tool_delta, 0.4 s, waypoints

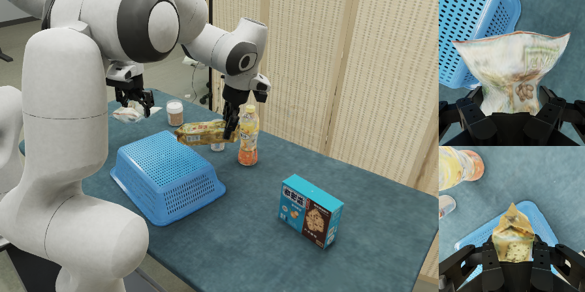R 19 552 914, -22 98 -1, 9 1 -100, 40. L -299 597 1111, 0 100 0, -93 0 38, 79. Camera 754, 0 55 83, 100 0 0

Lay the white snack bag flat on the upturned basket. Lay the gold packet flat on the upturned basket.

R429522519490501456501 L581419490500500543501
